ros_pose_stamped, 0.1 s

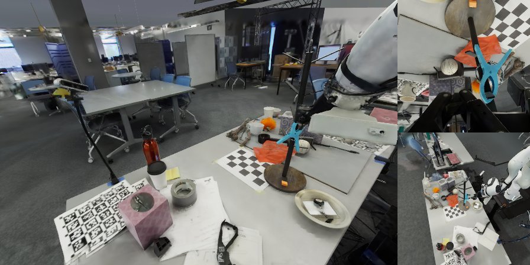R 563 -59 309, 38 -49 -78, 86 50 11, 53. Camera 428 477 542, 71 -54 -45, -63 -77 -7
pose: {position: {x: 0.5630, y: -0.0586, z: 0.3087}, orientation: {x: 0.489, y: 0.808, z: -0.117, w: 0.309}}
gripper: {position: 0.0525}

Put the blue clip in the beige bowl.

pose: {position: {x: 0.5737, y: -0.0661, z: 0.3455}, orientation: {x: 0.493, y: 0.777, z: -0.123, w: 0.372}}
gripper: {position: 0.0529}
